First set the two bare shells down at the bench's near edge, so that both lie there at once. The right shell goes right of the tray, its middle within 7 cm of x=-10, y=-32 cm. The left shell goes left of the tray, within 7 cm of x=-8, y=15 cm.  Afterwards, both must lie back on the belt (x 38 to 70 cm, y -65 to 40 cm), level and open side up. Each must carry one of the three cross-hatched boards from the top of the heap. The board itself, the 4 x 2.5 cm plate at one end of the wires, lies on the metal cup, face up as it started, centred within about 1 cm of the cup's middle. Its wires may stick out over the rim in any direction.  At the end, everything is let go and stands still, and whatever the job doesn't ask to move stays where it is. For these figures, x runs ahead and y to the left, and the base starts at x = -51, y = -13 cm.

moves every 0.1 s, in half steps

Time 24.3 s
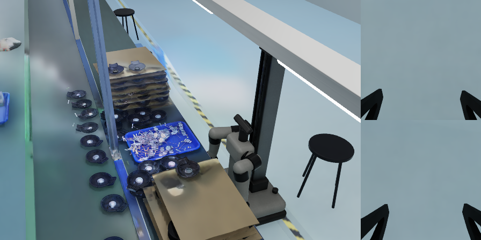C534 R441973719427567491469478593089e555918743 L484968580433564461469523592089e592918629

R515498505500500494500 L515500505504500495500
R530496510501500485500 L530500510508500488500
R551496519500500475500 L553504517515500480500
R567498528502500469500 L568508522519500475500
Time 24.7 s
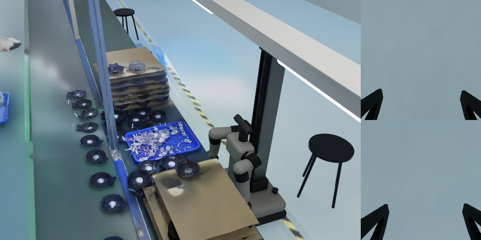C534 R448971720435576491467482593088e557919746 L491967583440572466471520594089e595918628

R547498524502502480500 L549506512512498483500
R548498522502502480500 L549504512512498483500
R564498523501500471500 L563504521518500477500
R549494524499500477500 L554502514514500482500
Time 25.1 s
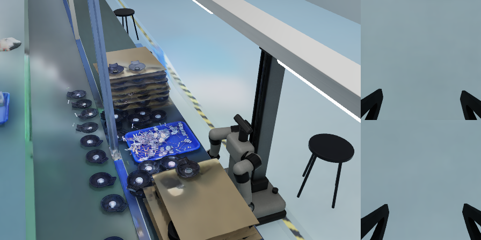C534 R459970724448585492465487593088e560919750 L501967586451583473472515595089e600919627

R548494526501500477500 L554502514513500481500
R565494526501500471500 L567506526519500475500
R552494521501500477500 L553502517515500480500
R551494525502502475500 L552500515514498482500
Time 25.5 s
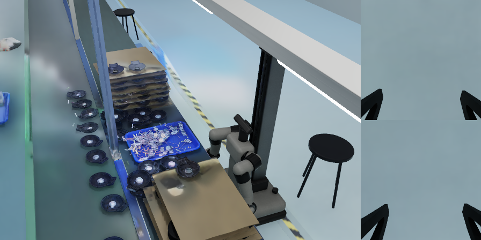C534 R469969728463593493464493593088e561918754 L512967590464591481474509596089e602918624

R566494524502502469500 L564502523518498477500
R551488523501500477500 L556502516515500480500
R549486531506500481500 L554498516512500483500
R558488540506498483500 L565494513511498480500
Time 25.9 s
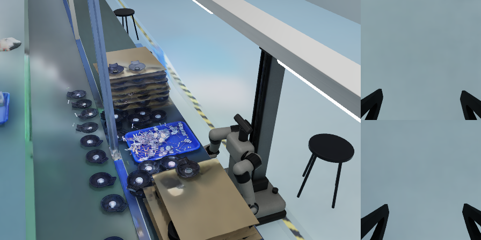C534 R482968730480597491463501593088e560914759 L523966595475597492475502597089e605915621

R538484531506502487500e507456523 L549494504506498483500e523446470
R543486531509502484500 L549492499504500482500
R530486516506502487500 L532490506504500489500
R544480519507500485500 L544482512506500489500
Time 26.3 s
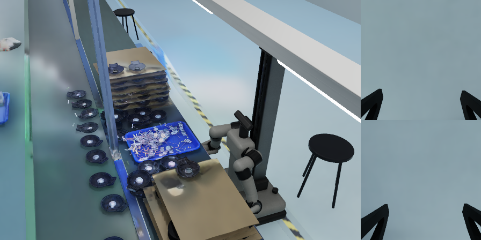C534 R488966735487599493465502594088e563907763 L531966596485599495474501597089e609906618

R558478528506496487500 L563482519508500484500
R546482519508500488500 L550488514506500487500
R548480520509502486500 L547480509504500489500
R536478512506500489500 L539480509503500490500
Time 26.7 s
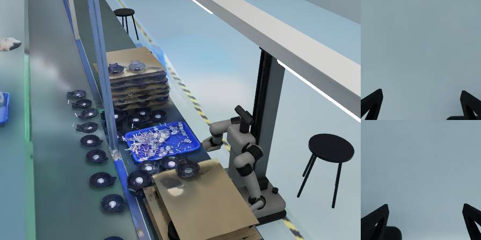C534 R497964738495600497465501594088e567898764 L540964599493600498474500597089e613897619

R549474518506498487500 L554480516504500487500e520456517
R563474527509498484500 L566478517506500483500e525452514
R575474533511500480500 L576476525506498481500
R556478523509500486500 L553478513502500486500
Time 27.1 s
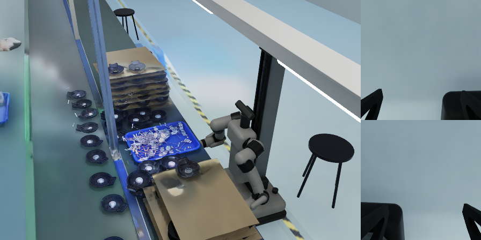C534 R509961742504600499464502593088e572889767 L551961603502600501474500597089e617889621

R551472523511500487500 L558478510502500486500
R559470526509500484500 L566474517505500485500
R573472528508500482500 L575472521506500483500e529444516
R555476524509498484500 L555478512502500486500
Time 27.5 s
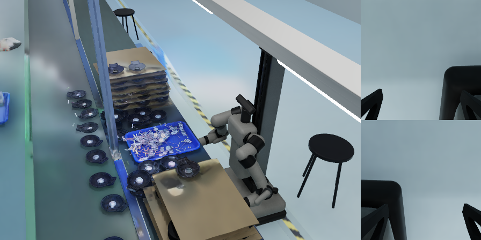C534 R519958746513599503465502594088e576879768 L563959606512599503475500597089e622879622

R556474523509498484500 L553476511502498486500
R561470526509498486500 L561472520505498485500
R567466533509500484500 L575470527506500483500
R554474528508498488500 L561478520505500485500
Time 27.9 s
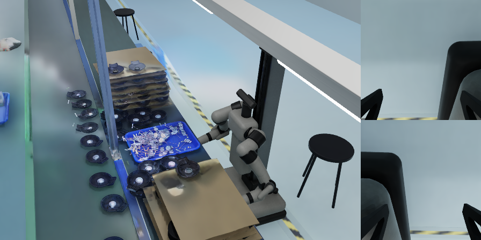C534 R531954749522597506465502594088e580870768 L574955609521598505474500597089e625871624

R548466526508498490500 L555472518504500487500
R553458524508498490500 L560464517504500489500
R567454528508498488500 L571458521504500487500
R548462520508498490500 L553466517504500489500
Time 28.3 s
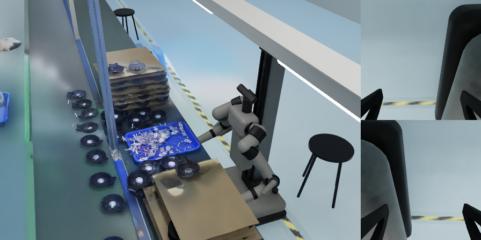C534 R542949752529595508465503594088e584861770 L585950613529595508474499597089e630862626

R551444525504498493500 L556444516501500490500
R532450519506498496500 L537454510
R556438523507498492500 L558444521501500490500
R569424527502496494500 L572426526506502496500
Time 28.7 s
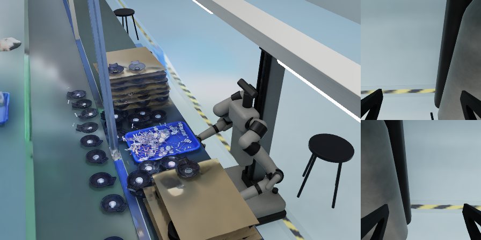C534 R548942754531595510465502593088e589853771 L592943616532594509474500597089e634853627

R556438516507500492500 L553438519502500492500
R560438524505498491500 L564440523503500490500
R531448508508500494500 L532452517500498494500
R541430511501498496500 L546434515501500496500
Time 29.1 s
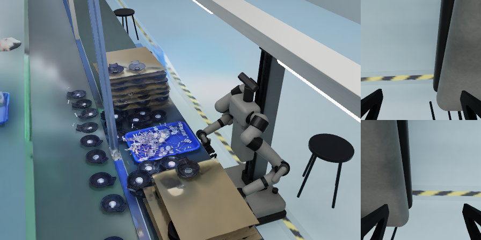C534 R560930757534593511464503593088e597839773 L603931620535593511474499597089e642840630

R524444510508500494500 L529448514500500494500
R538428512501498496500 L541430518501500492500
R523444512508500494500 L527448515
R523422507498498499500 L525424508502500501500
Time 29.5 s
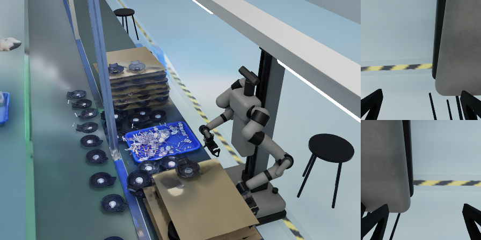C534 R565920758536593511465502594088e601828774 L609921623537592511474499597089e646829632

R507438504508500496500 L511440504499498496500
R509420505497496501500 L514422502501500503500
R508440502501498496500 L510440509500500494500
R504460499508500494500 L506464502498500493500
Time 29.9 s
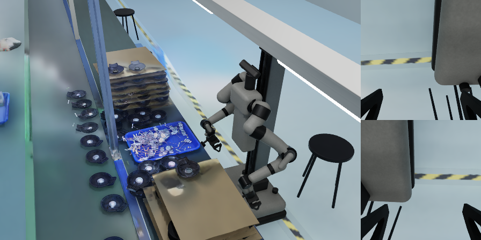C534 R567909759537592512464502593088e603817774 L611911625538592512474498597089e648818633

R501440503503500499500 L503440505501500498500
R494436494503500499500 L493438496497498501500
R498418508499496504500 L499418496501502504500
R501440509504498499500 L506440506500500494500
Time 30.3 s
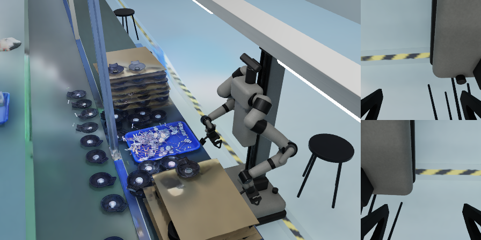C534 R567899758536593511464503593088e603808773 L610900625537592511474498597089e648809634

R502462501508500494500 L504464499498500493500
R501440503503500499500 L504440501501500498500
R491436495502500501500 L492438498497498501500
R498416508499496504500 L500418494501500504500
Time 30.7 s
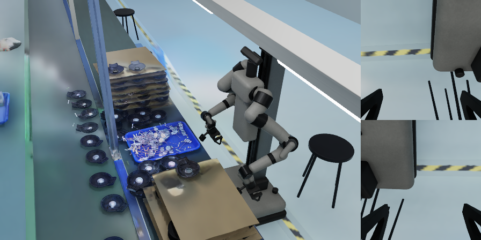C534 R567890757536593511465503594088e603799772 L610891625537592511474499597089e647799634

R504440508503498497500 L506440508501500496500
R501462503508500494500 L504464499498500493500
R499440508504498499500 L504440501501500498500
R493436496502500501500 L493438496497498501500
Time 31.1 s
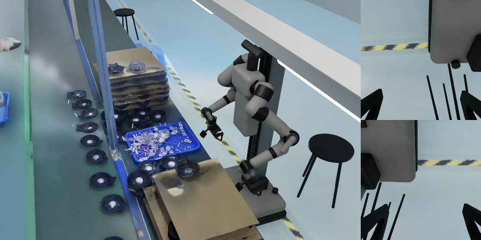C534 R568881757537592511465503594088e603789772 L611882626538592512474499597089e647790634

R498418506497496503500 L500418494499502504500
R502438507508498496500 L506440508499500496500
R503418499496496501500 L506420502503502503500
R501440503503500499500 L504440501501500498500
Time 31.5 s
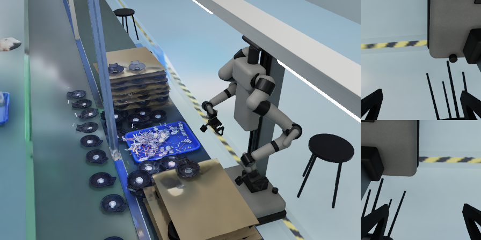C534 R568869757536593510464504593088e603779773 L611870626536593512474498597089e648779635

R497460503509500497500 L501462496496498492500
R502440507503498499500 L503442503501500498500
R494436492503500499500 L494438500499500497500
R496418507499498504500 L502418492501502504500
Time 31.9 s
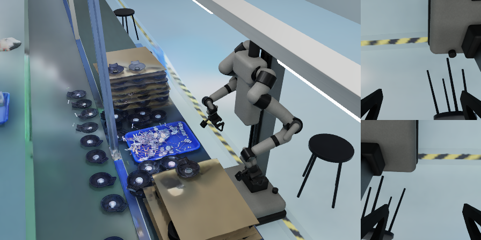C534 R568860756536593511465503593088e603769772 L610861626536592511474498597089e647769635

R502442507503500499500 L508440502501500498500
R502462501508498494500 L502462501498498493500
R499440508504498499500 L503442505501500498500
R492436493502500501500 L492438498498500499500
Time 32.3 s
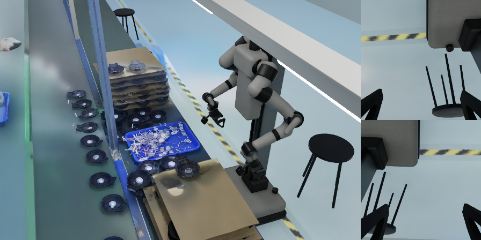C534 R568852756537592511465503594088e603760771 L610852627537592512474498597089e647760636

R494418504498498506500 L499418496501502504500
R501438504505500497500 L503438505499498496500
R499418497497498503500 L500420500501502504500
R497440503502498501500 L502442501498500499500
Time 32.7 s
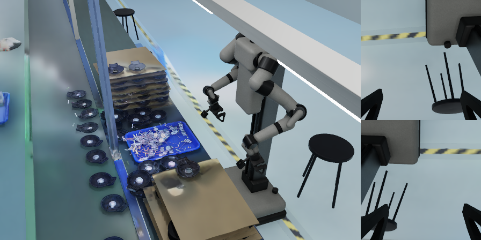C534 R568841755535593510465503594088e605750772 L610841627535593512474497597089e649750636

R498460499508498496500 L501462498496498492500
R488440498505500504500 L489440501496498501500
R466396481494500517500 L463394496494500517500
R454378479491500527500 L453376489491500527500
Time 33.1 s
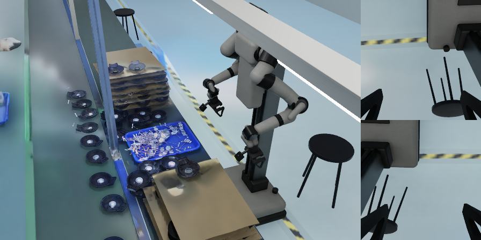C534 R563826753527596509465501594088e607740771 L604826626527596507474500597089e650740638

R465384478491500527500 L461384502494500525500
R483428486495500515500 L479428506497498516500
R501476496 L500478506
R511502504 L513502506
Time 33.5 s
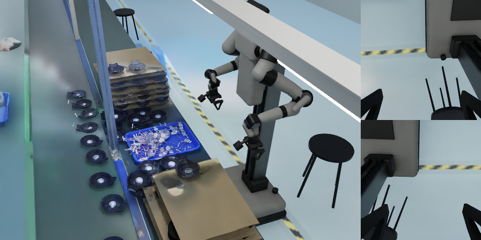C534 R558814751516599506465500594088e612733771 L600814626516599505474500597089e655733641

R506500502 L506500502
R504500501 L504500501
R504498501 L504500501
L504500501
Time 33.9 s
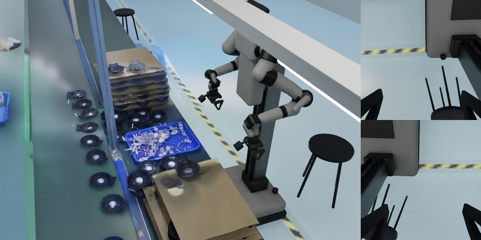C534 R559814751517598506465500594088e612733771 L600814626517598505474500597089e655733641

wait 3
R484492492498500506500 L482494496498500506500
R466488482496500513500 L465490493496500511500
R444482471491500520500 L441484487493500521500
R429478466489500526500 L424478481491500527500
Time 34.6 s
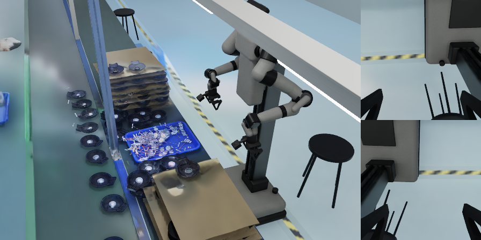C534 R553813748509600504464500593088e612734771 L594813625509600503473500596089e654734641

R437480469491500522500e497510484 L437480481493502521500e489508507
R439480467491498520500e497514478 L437480481494502519500e487510508
R438478459489500520500 L431478486495500522500
R433476455489500522500 L423476483494502525500
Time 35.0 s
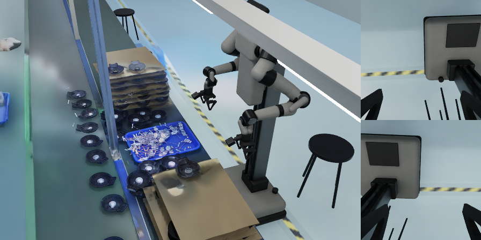C534 R542809742496600498464500593088e610736768 L582810622496600499474500597089e652736641

R431476454491498520500 L423474483493502521500
R436476452494496517500 L424474488496504518500
R431474452494496517500 L420474482494504517500
R452480474496498511500 L449482483494502511500e473514499
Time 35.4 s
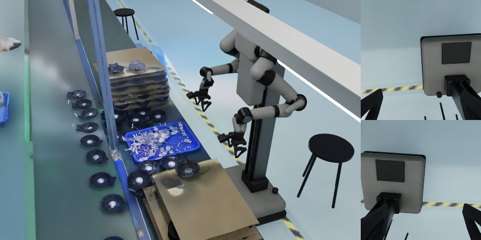C534 R531805732486599493461502592088e605740765 L568806620484599497476499597089e647738639

R453480476498500514500e484514478 L451480484494502511500e474514502
R447476468498500514500e482516471 L440476489498502512500
R440470445489498513500 L422466487496504518500
R454474468492498512500 L448476485494502511500
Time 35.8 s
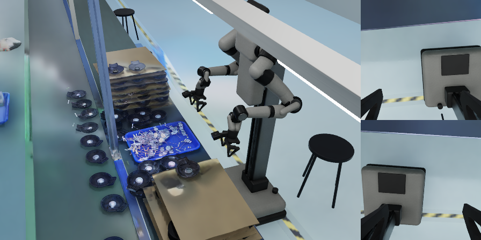C534 R522802726478597490461500592088e600743761 L557802618477597496478499597089e641741638

R458476476494498511500 L456478488496502511500
R451474469494498513500 L444472484496502513500
R434464457492498516500 L427464480494502517500
R452472474496500513500e480510479 L448474485496502513500
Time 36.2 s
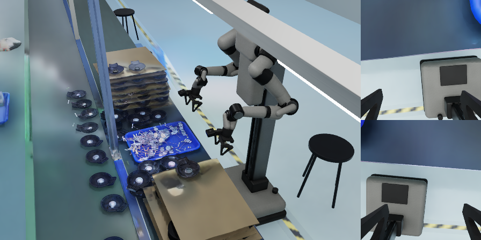C534 R513797721471595487459500591088e595744758 L548797617469595495479499598089e636742636

R455474477496500513500e482508477 L454476485496502511500
R451472463492498512500 L444472484496502513500e470508496
R438462452491496516500 L426462482494502519500e460508493
R452472474494498513500 L449470488496500513500
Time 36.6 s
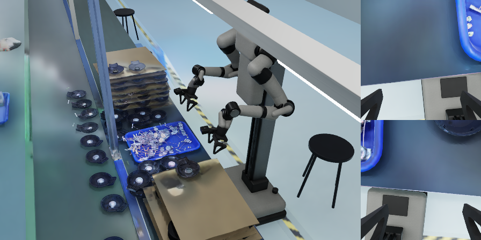C534 R504792714464592483458500591088e590746755 L538793614461592492480500598089e631743635

R456474479494498511500 L456474488498502512500
R447472474492496512500 L444470484498502514500
R430460462489494515500 L428462483499502516500
R452470474492496510500 L449470489500502513500
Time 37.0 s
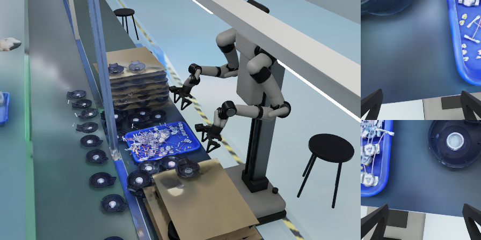C534 R495788710458589479456501590088e584746754 L528788611454589491481500598089e626744632

R456474475491496510500e474500489 L451472488500502513500
R449472471488494511500e469498492 L445470488501502515500
R437464469487492513500 L434462484501502517500
R451468477491494510500 L451468488502502513500
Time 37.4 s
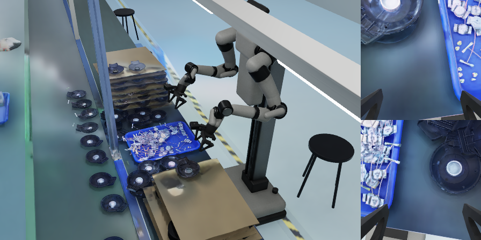C534 R486783706454584473453503588088e578746753 L519784609447585492481498598089e620744630

R464476482493496508500 L463476492503502511500
R468480481494496506500 L465478493501502511500
R470480482492494506500 L465478493501502509500
R470476482491494508500 L466476493499502508500
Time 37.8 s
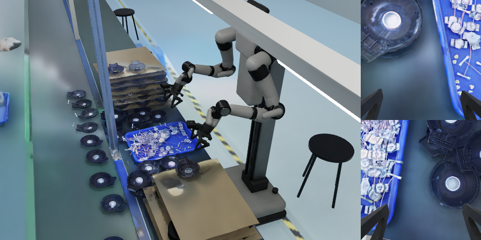C534 R480780703451582469451504587088e573745753 L513781607443582493482496598089e617743628

R477482486494496506500 L472480495499500508500
R482488492 L478484497500500506500
R482488490 L480486496
R483486488494496504500 L481486494500502506500
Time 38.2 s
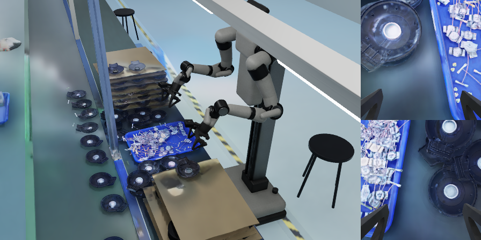C534 R477779703450580468451504587088e571745753 L510779607441580493482495598089e615743628

R483486488494496504500 L481486494500502506500
R485488489495496503500 L483488494
R488490492 L487488494
R494490494 L490490497
